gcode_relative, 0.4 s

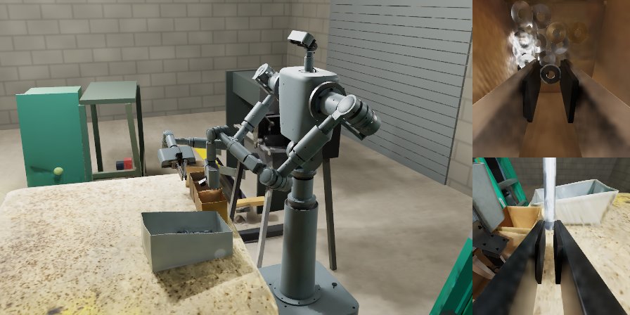R 560 -36 164, -1 94 -35, 100 1 1, 8. L 439 -14 40, 0 0 -100, -13 -99 0, 21. Camera 938 1679 887, -32 -88 -34, -94 34 0

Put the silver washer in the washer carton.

T1 G91 G1 X0.0 Y0.0 Z0.0 A0.0 B0.0 C0.0 S0.0
T2 G91 G1 X0.3 Y-0.7 Z0.3 A-0.1 B-0.1 C-0.1 S35.8
